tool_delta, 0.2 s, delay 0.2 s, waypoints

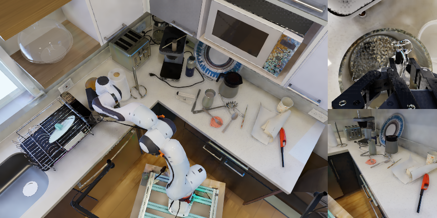R -440 1363 807, -24 96 10, -27 -16 95, 26. Camera 1502, 0 87 49, 100 0 0

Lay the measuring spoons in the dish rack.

R511499454496494491474
